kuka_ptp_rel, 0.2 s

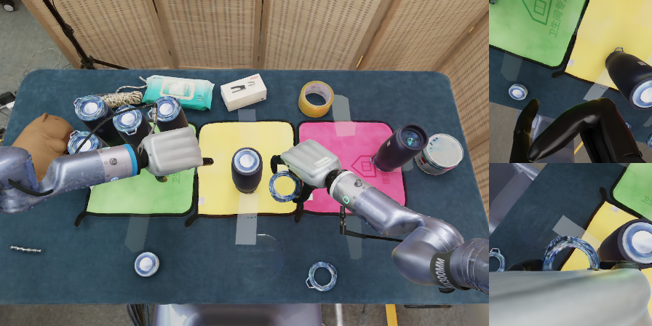R joints 80 -54 -10 -101 -58 34 12, 430 -105 202, -28 38 -88, 82 57 -2, 68, tips -10 88 128, -20 143 143, -27 81 91, -40 84 74, -56 80 64. L joints -69 -57 -9 -77 135 35 -35, 454 116 220, -19 -8 -98, 39 -92 0, 86, tips 21 76 136, 33 148 144, 34 79 85, 49 83 74, 61 81 59. Camera 229 -18 865, 35 1 -94, 3 -100 0

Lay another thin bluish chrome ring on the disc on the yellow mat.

R: PTP_REL {A1 -0.35, A2 -0.30, A3 1.09, A4 2.64, A5 -2.73, A6 -1.99, A7 2.86}
R: GRIP(55.7)
L: PTP_REL {A1 0.10, A2 0.08, A3 0.05, A4 0.05, A5 0.01, A6 0.06, A7 -0.09}
L: GRIP(93.2)
